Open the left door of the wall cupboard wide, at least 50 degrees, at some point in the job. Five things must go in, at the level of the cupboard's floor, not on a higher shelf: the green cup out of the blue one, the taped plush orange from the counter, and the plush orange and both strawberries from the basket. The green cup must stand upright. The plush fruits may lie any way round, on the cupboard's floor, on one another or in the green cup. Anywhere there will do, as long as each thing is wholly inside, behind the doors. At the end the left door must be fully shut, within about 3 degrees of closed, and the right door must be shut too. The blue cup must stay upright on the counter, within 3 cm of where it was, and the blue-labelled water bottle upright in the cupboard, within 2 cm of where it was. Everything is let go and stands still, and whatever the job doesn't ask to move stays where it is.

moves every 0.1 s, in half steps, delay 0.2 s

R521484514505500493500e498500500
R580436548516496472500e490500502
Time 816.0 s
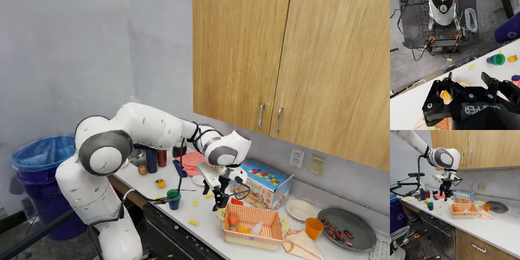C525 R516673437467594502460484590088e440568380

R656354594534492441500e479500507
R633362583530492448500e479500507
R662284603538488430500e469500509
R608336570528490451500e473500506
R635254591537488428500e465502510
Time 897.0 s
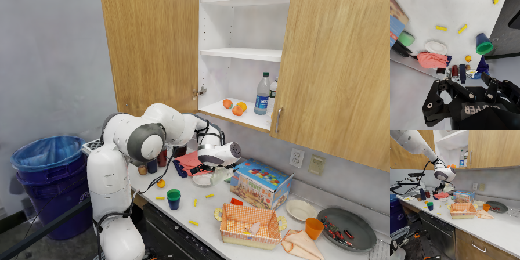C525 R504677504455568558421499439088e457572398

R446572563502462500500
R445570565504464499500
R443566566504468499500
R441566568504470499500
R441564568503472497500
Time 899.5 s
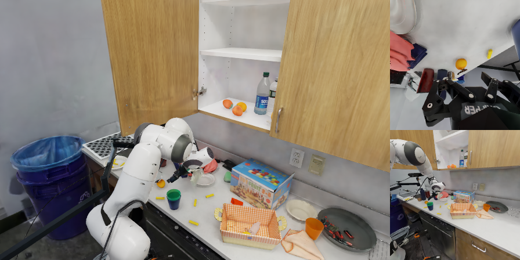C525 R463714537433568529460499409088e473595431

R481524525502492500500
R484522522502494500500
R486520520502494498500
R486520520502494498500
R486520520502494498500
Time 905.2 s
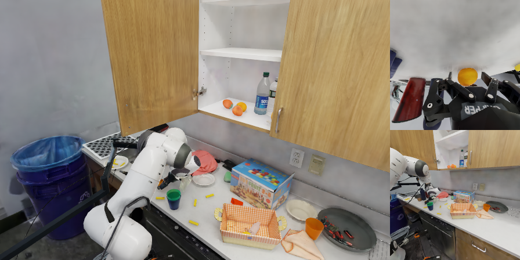C525 R446734547432568527463500407088e472609443

R501496494
R501496494
R501496494
R501496494
R501496494
R501496494
R501496494
R501498494
R501498494
R501500494
R501500496
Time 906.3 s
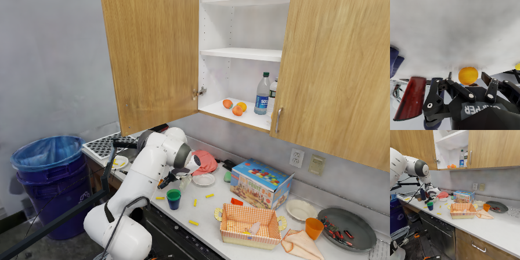C525 R446733547432568527463500407088e472609443

hold
hold
hold
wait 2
R500500500500498500460
R500500500500498500460
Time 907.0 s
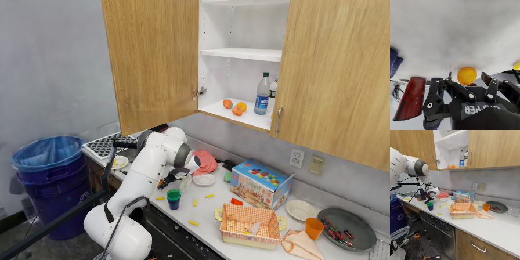C525 R446733546432569527463500407088e472608443

R500500500500498500460
R500500500500498500460
R500500500500500500460
R500500500500500502460
R500500500500500502460
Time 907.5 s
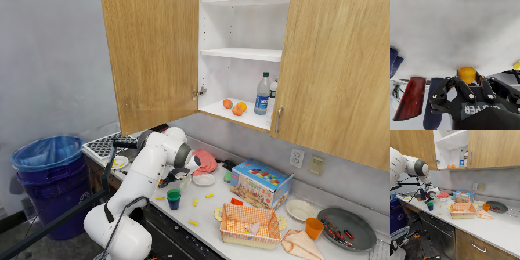C525 R446733546432569527463500407048e472608443

R500500500500500502460
R502472500
R503444497
R524412487
R541388472
R556394457
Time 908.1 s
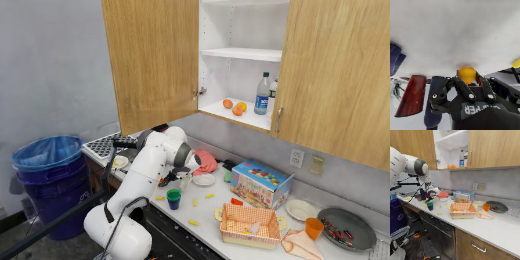C525 R447730547432568527463501407047e472607441

R566408445494504499490
R576414434491512498490
R582416427491520496490
R587406421489528496490
R587394419491534498490
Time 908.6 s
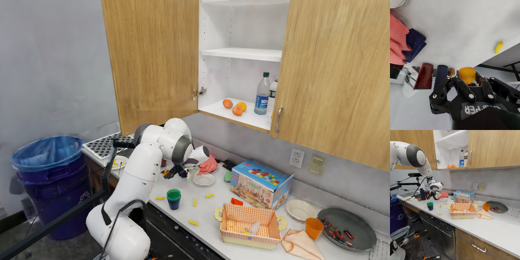C525 R459711541432566531461503408047e472595431

R583384420492538500490
R583382420492540500490
R581382421492542502490
R582382425494542501490
R580382427494544501490
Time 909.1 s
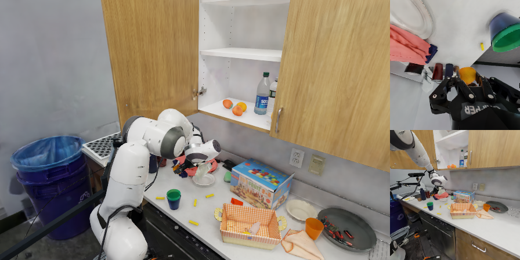C525 R477692528440569542443501418047e467581415

R581382429494544501490
R579378433497546503490
R576372438497546503490
R574366445497550503490
R569362452497552503490
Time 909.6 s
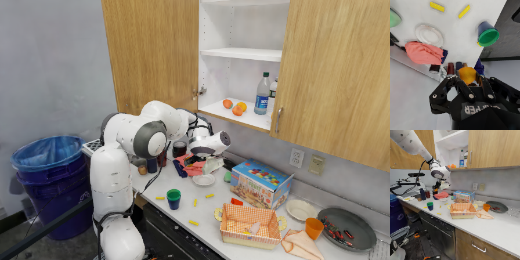C525 R495671515454570554424500435047e455572399

R563358459497554503490
R560358464497556503490
R556360473496556501490
R553364478496558499490
R542386487496550499490
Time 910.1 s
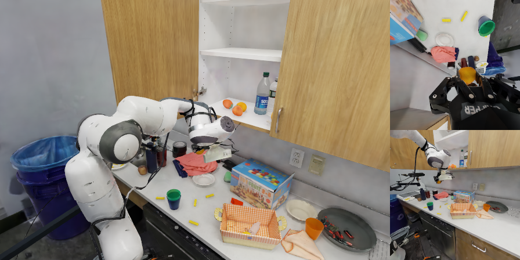C525 R508645508472570566407499462047e441568387

R532406495496542499490
R525422501496536499490
R526430507494532499490
R528428508496532499490
R529422510496532499490
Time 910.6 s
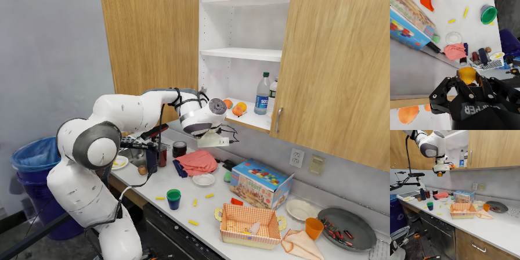C525 R513627505491571570401498489047e430569381

R529420510498532498490
R527418510498532498490
R528418514498532498490
R529416518498534498490
R531416520500534498490
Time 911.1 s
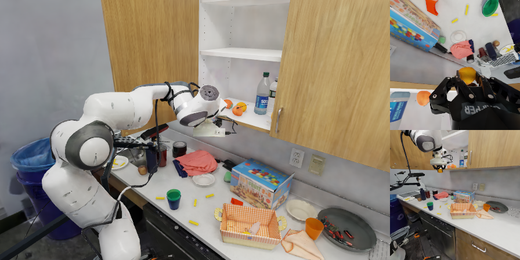C525 R517616506503572569400498506047e426569381

R531416522500532498490
R539410538500536498490
R549404553500538498490
R553414574502534498490
R559426591502528500490
